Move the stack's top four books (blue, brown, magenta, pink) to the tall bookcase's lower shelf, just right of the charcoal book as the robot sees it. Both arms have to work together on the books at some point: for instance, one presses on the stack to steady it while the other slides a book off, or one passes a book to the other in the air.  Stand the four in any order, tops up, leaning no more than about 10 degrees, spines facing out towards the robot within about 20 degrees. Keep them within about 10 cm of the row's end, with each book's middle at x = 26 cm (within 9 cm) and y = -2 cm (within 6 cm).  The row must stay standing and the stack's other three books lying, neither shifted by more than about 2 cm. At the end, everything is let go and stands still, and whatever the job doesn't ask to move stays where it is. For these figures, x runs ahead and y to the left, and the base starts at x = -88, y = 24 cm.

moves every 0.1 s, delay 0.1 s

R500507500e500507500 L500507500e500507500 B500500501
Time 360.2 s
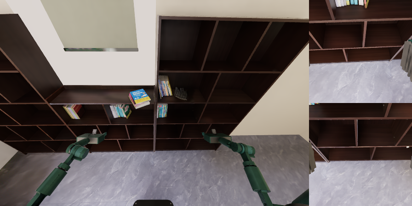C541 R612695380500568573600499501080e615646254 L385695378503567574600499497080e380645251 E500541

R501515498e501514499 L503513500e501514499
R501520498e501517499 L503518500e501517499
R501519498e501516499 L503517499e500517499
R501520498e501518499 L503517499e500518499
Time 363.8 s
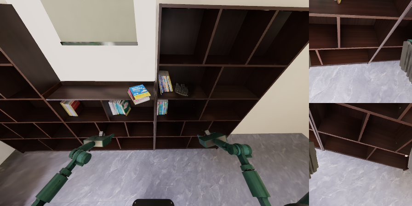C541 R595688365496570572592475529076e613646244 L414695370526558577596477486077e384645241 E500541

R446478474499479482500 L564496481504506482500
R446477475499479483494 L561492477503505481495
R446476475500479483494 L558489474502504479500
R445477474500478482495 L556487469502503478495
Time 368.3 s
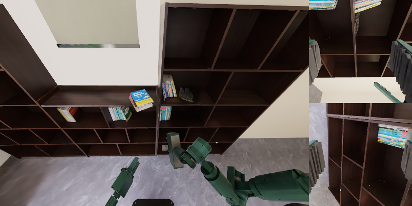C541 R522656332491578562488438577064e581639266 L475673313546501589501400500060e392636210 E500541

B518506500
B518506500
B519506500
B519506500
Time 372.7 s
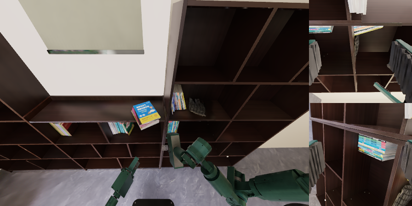C542 R522656332491578562489438577064e581638266 L475672313546501589501400500060e392636210 E500541

B518506500
B519506500
B519506500
B519506500
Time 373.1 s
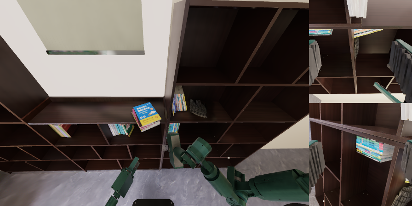C542 R522658333492578562489438578064e580640267 L474674315546501589501400500060e391637212 E500541

B519506500
B518506500
B518506500
B518506500
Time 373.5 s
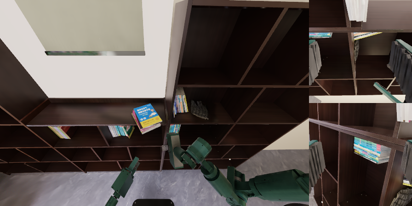C541 R518653333491578561488438577064e577635267 L471669314545501589501400500060e389632210 E500541

B518506500
B518506500
B519506500
B519506500
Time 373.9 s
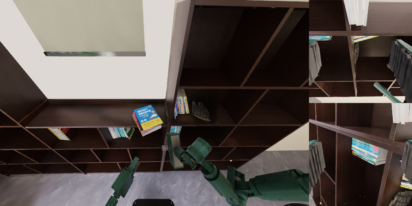C541 R517657335491578562488438577064e576639269 L469674316546501589501400500060e387637212 E500541

B519506500
B519506500
B518506500
B518506500
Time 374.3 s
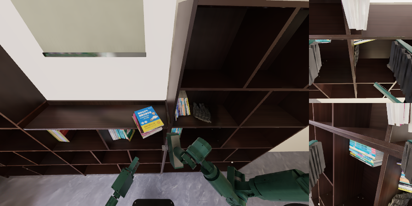C541 R521658332491578562489438578064e580640266 L474675313546501589501400500060e390638210 E500541

B518506500
B518506500
B518506500
B519506500
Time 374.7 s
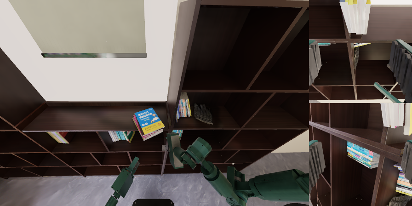C541 R523657334491578562489438577064e581639268 L475673316546501589501400500060e392636212 E500541

B519506500
B519506500
B519506500
B518506500
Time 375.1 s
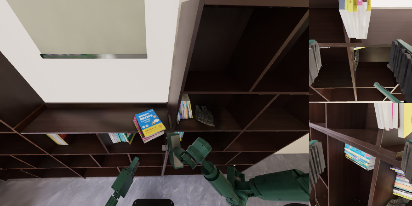C541 R522657333491578561488438577064e582640268 L475674314545501589501400500060e393637210 E500541

B518506500
B518506500
B513505500
B509503500
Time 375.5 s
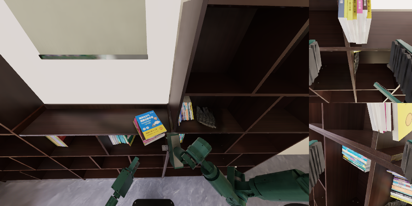C542 R528659330491578562489438577064e587641263 L481675311546501589501400500060e398638207 E500541

B505502500
hold
hold
hold
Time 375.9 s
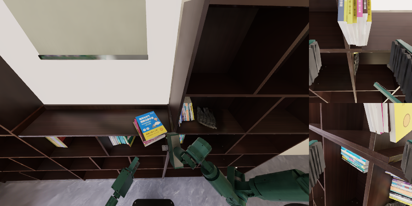C541 R523656334491578562489438578064e581638268 L475673315546501589501400500060e392636213 E500541

hold
R500501503500500500460 L498500506
R499501505500500500460 L497500512500499500500
R498500513500498499460 L494499523500497500500
R497500521500497498460e506494529 L491498531500496500500
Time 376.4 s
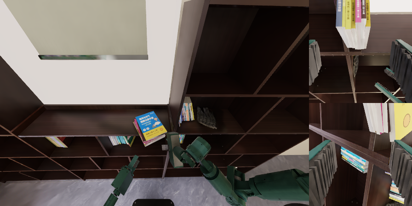C541 R522656336491579561487438578032e581637271 L474672321545500590501400500060e393637215 E500541

R496500530500496498467e507491537 L489496541500495500500
R496499537500495497479 L487496547500495500500
R496500540500495497490 L488495548500495500500e505510527
R495500540500495498500 L488495546500495500500e506510529
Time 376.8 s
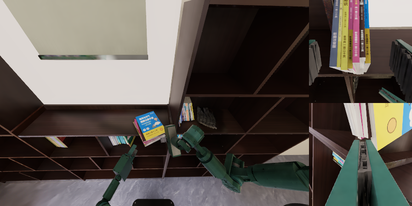C541 R521657350490579560480439577000e582634283 L468671339537501593502400500060e396640222 E500541

R495500540500495498500 L492496540500496500500
R495499540500496498500 L496497535501497500500
R494500537500497498500 L503499527
R494501534500497498500e499485524 L506499521
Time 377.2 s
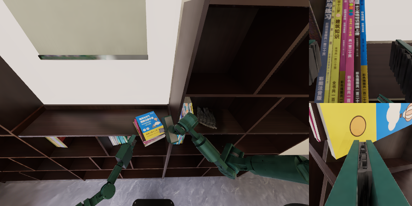C541 R518657367489580559473440575000e582628293 L467669354533500594502400499060e399642232 E500541

R494503529e499487520 L506500516
R494504526 L506500513
R494505519 L504500509
R495504515 L503500506e495502512
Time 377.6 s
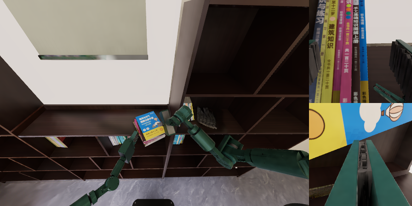C541 R516659377489580559471441575000e580624299 L469669359533500594501400499060e401643237 E500541

R497503510 L501501503e492502511
R497501507
R498501504
hold
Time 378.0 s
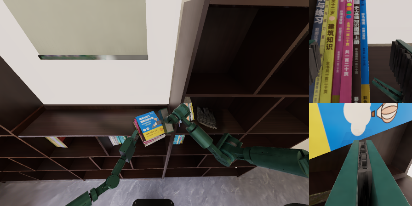C541 R515659381489580559471440575000e579622301 L469669360534500594501400500060e400644240 E500541

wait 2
R500502499
R500503500
R500503500
R500503500
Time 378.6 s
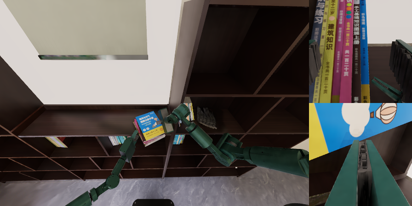C541 R515660381489580559471440575000e579622301 L469669360534500594501400500060e400644240 E500541

R500503500
R500504500
R500504500
R501504499
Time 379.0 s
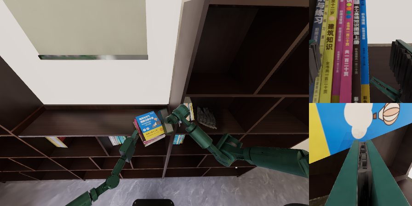C541 R515661381489580559471440575000e579622300 L469669360534500594501400500060e400644240 E500541

R500503499e505500503
R500503500e504499504
R500503501
R500504500
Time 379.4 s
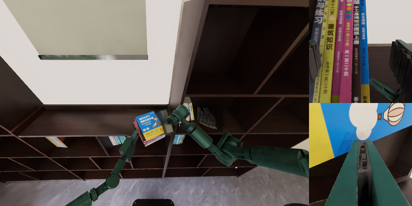C541 R515662380489580559471440575000e580622301 L469669360534500594501400500060e400644240 E500541

R500504500
R500503500
R500503500
R500503500
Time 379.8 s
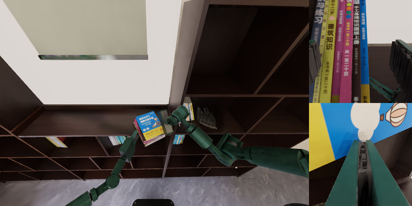C541 R515663381489580559471440575000e580622301 L469669360534500594501400500060e400644240 E500541

R500504500
R500504499
R500500500
R500500500
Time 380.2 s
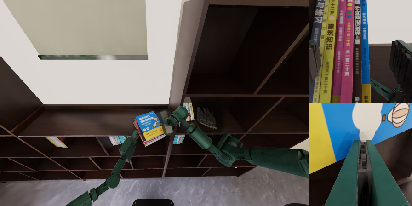C541 R515664381489579560471440575000e580623300 L469669360534500594501400500060e400644240 E500541

R500500499
hold
R502500501
R503499501
R506499502
R508499504
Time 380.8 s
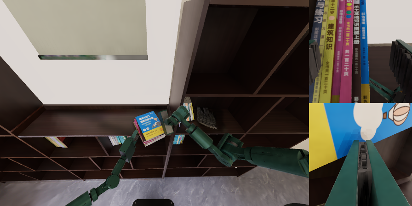C541 R516663381489580559471440575000e581623301 L469669360534500594501400500060e400644240 E500541

R509500505
R508501504
R508501504
R509501504
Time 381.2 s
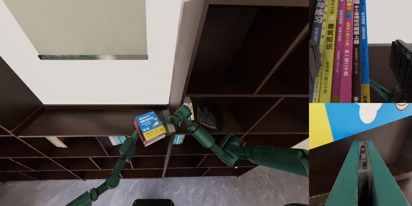C541 R520663383489580559471441575000e584623302 L469669360534500594501400500060e400644240 E500541

R508503504
R507504503
R504506502
R502509501
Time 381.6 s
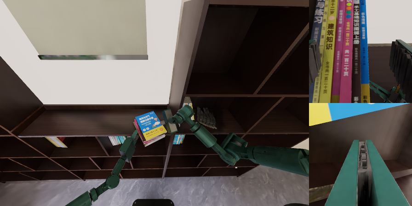C541 R522664384489580559471440575000e586624302 L469669360534500594501400500060e400644240 E500541

R500510500
R500510499
R499510499
R498510500
